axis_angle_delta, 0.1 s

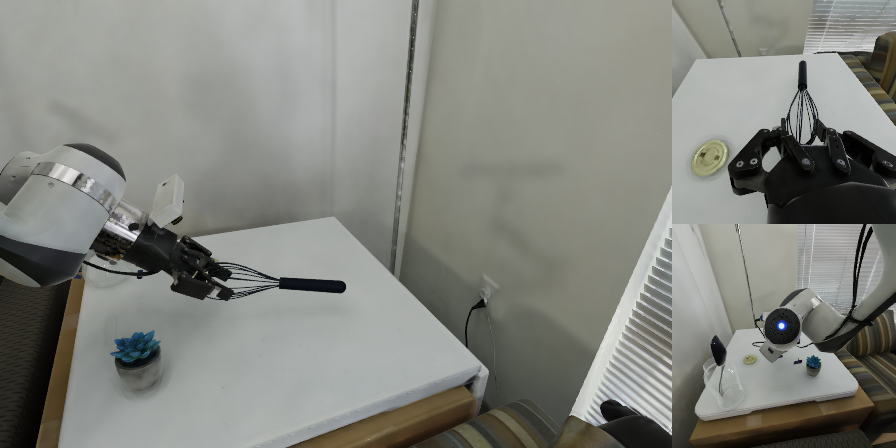R 729 111 73, 58 -51 -63, -67 -75 -1, 53. Camera 318 -354 495, 77 46 -45, 53 -84 5

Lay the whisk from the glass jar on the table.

position: 1.2 0.9 -3.6; rotation: -0.08 -0.27 0.96 2.7; gripper: 1.4
